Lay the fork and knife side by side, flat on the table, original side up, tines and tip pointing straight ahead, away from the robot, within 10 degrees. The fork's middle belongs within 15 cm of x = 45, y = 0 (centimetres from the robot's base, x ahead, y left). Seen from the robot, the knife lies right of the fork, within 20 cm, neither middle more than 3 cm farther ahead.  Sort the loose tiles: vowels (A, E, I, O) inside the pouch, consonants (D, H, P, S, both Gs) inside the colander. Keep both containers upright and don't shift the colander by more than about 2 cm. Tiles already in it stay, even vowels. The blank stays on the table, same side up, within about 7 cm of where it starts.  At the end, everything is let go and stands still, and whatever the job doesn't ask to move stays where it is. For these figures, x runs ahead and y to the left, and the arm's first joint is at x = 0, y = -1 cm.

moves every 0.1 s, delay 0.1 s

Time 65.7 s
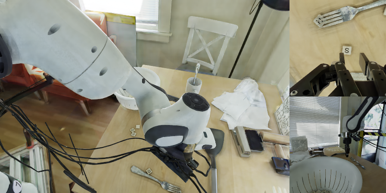C544 R528658317498600497430501572030e439518305

R503500500503503499500
R503499502503502499500
R504498504503501499500
R504498505503501499500
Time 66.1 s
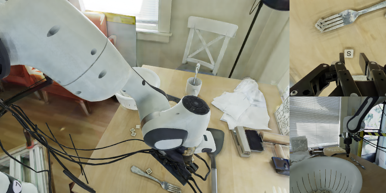C544 R528659316498600497432501573030e439518305

R504498505503501499500
R503498505503501499500
R503498504
R503499504
R502500503
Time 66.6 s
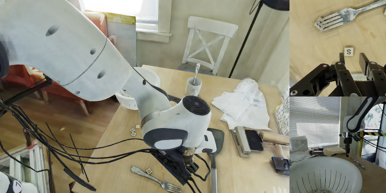C544 R528658316499600498433500574030e439518304

R501501502
hold
hold
hold
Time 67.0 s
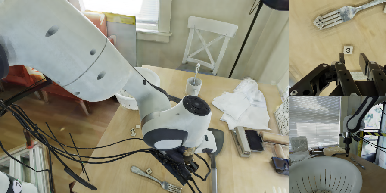C544 R528658317499600499433500574030e439518304

hold
hold
hold
R500509500
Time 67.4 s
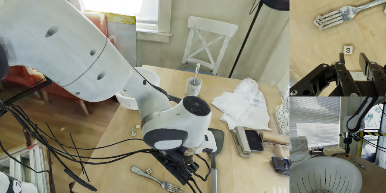C544 R528658317499600500432500574030e439518304

R500516500
R500522500500501500500
R501524500
R501521500
R502518500
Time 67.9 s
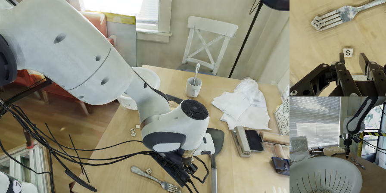C544 R528662317499600500433499574030e441519304

R503516500
R504515500
R504515500
R504514500
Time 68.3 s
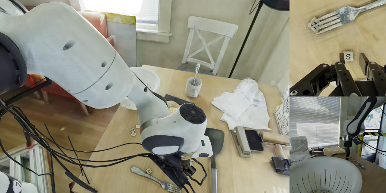C544 R527666317499600500433499574030e442521305

R505513501
R505511501
R506508501
R506507501
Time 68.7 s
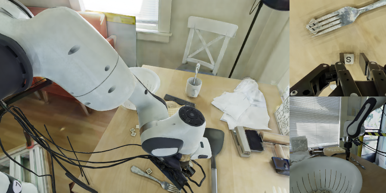C544 R527667317499600500433499574030e443522305

R506506501
R505506501
R505506500
R504505500
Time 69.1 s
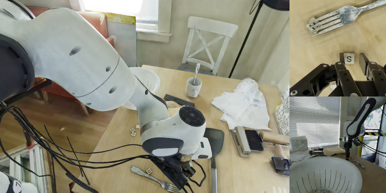C544 R528668317499600500433499574030e444523305

R503504500
R502502500
hold
hold
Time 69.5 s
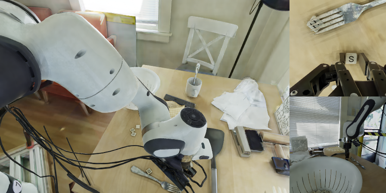C544 R529669317499600500433500574030e445524305

hold
hold
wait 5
R499499500500501500470
R499499500500501500470
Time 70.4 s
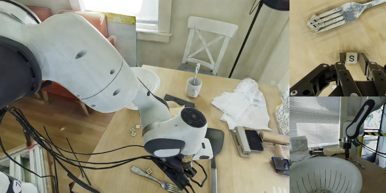C544 R529669317499600500433500574027e445524306

R499499500500500500474
R499499500499500500483
R499499500499500500483
R499499500499500500483
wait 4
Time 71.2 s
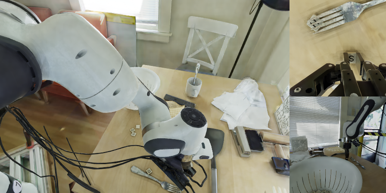C544 R529669317499600500433500574017e445524306

R499499499
R499499498
R499499497
R499499497
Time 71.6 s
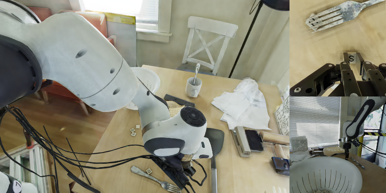C544 R529669318499600500433500574017e445524306

R499499498
hold
hold
hold
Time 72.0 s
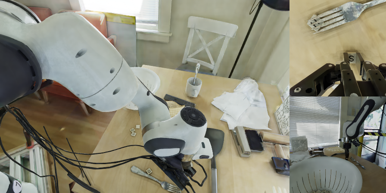C544 R529669317499600499433500574017e445524306

hold
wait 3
R499495501
R499489502
R492472516
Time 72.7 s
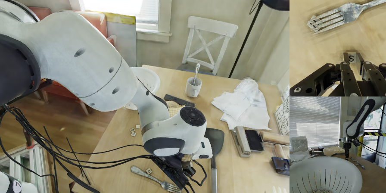C544 R529669317499600499433500574017e444523306

R486457529
R478450544
R471448554
R467452558
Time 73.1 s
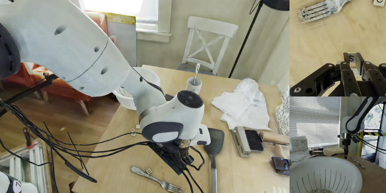C544 R525656328499600499433500574017e436517308

R466456558
R467459557
R469460557
R470459557
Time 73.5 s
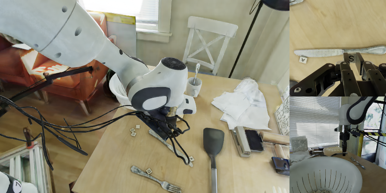C544 R516644345499600499433500574017e427510310

R471459559
R475465554
R479471549
R483477544
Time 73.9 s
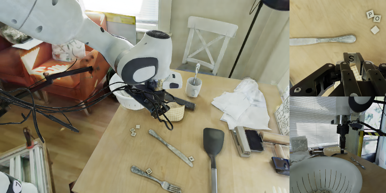C544 R507632362499600499433501574017e419506311

R490485533
R491489534
R490491538
R487490544
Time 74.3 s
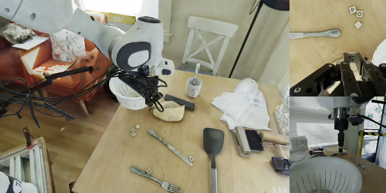C544 R501627374499600499433501575017e416505312

R489492539
R489498541
R489504542
R488508547
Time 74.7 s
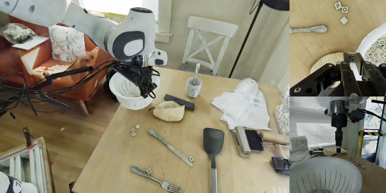C544 R496624383500600499433501574017e415505314

R492510540
R493518540
R493525539
R492531543
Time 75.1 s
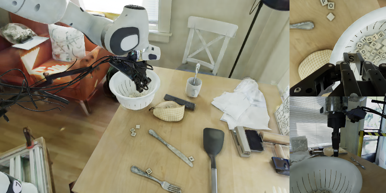C544 R491625393500600499433501574017e415507318

R495528538
R497533538
R498538537
R498543538
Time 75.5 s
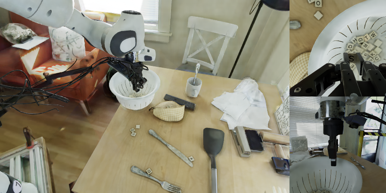C544 R487633401499600497433501574017e417511325

R499538533
R500538531
R502535527
R503533525
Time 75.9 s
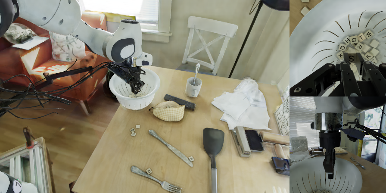C544 R484642406499600497433501574017e419516329

R504529522
R504526520
R504523518
R504521517
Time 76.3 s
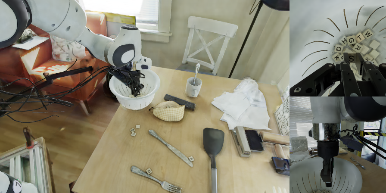C544 R484649409499600497433502574017e421519333

R504520516
R504519515
R505516515
R505516514
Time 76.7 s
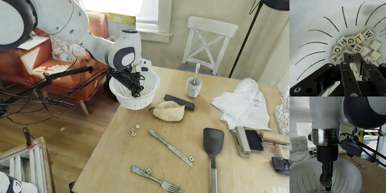C544 R484651410499600497433502574017e422521334

R505517514
R504515514
R504513513
R504511513503500500514
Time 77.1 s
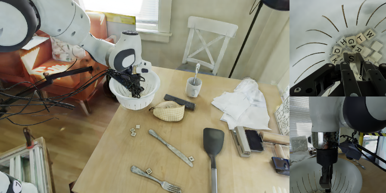C544 R484653410499600497433502574017e422522335

R504510513503500500514
R504509513503500500513
R504509513502500500505
R503509511
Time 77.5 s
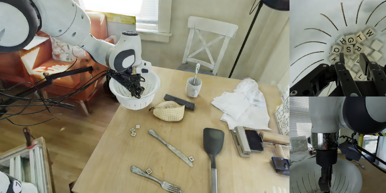C544 R484654411499600498433501574030e422523336

R503507508
R503504504
R502501501
hold
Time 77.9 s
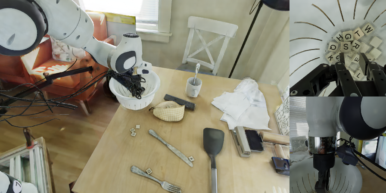C544 R485656413499600499433501574030e424525337

R499497499
R498498499
R498498499
R498498498
R498498498
R498498498
R498498498
R498498498
R498493497
R498487496
R498466486500498500500
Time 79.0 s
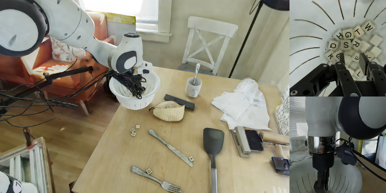C544 R486656414500600499433500574030e424524336

R497446475500495500500
R495434460499492501500
R494428448499490501500
R493434436499488501500
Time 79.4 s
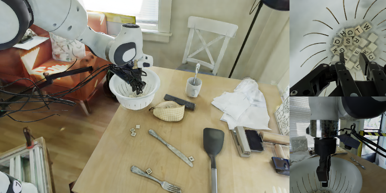C544 R486640408500600500430500572030e420516329

R491442429499487500500
R489462430499488500500
R489478433499489500500
R489490442499491500500
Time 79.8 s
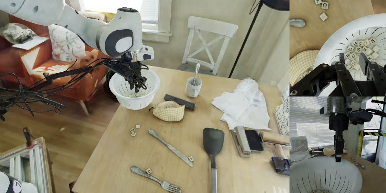C544 R485625391499600500424500565030e413505316

R492503446499491500500
R494512450500491499500
R497516453500491499500
R498525458501491499500
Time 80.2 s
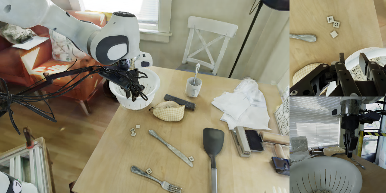C544 R482627376498600498420499560030e409501309

R499531463501491498500
R500536467501491498500
R500528476501493499500
R502532482501493499500
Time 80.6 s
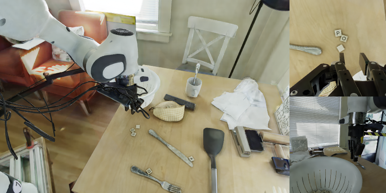C544 R481635367498600499417499556030e409501307

R505535487501492499500
R506539489501492499500
R506539490500493499500
R506530493500495499500
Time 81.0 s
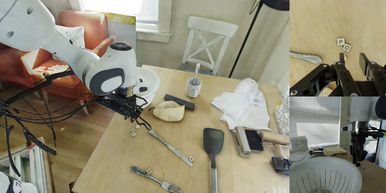C544 R480644363499600499414500551030e411502308

R507525494501495499500
R507521495501495499500
R507519495501496499500
R507517495501496499500
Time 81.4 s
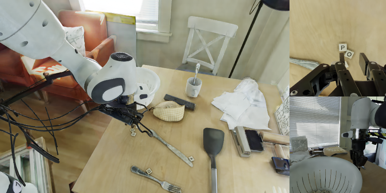C544 R480652361499600498412500548030e415505311

R506516496501497499500
R506515497501497499500
R506514497501497499500
R506514497501496499500
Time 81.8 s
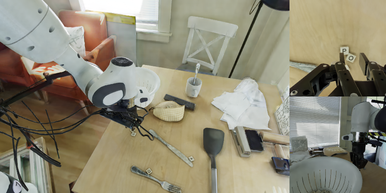C544 R480655361499600499412500547030e417506312

R506512497501497500500
R505510498
R505507499
R505505500
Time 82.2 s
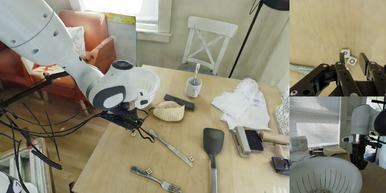C544 R480657360499600498411500546030e418507313

R506504501
R506504501
R505504501
R503503501
